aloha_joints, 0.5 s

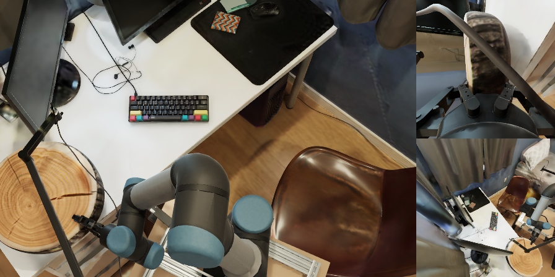R joints -73 -72 131 -40 108 -83, 484 210 111, 95 -3 -31, -31 2 -95, 71. Camera -20 354 1603, 16 -35 -92, -91 -41 0
[-1.269, -1.248, 2.278, -0.690, 1.889, -1.456, 0.83]

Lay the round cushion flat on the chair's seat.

[-1.197, -1.374, 2.359, -0.634, 1.924, -1.445, 0.37]
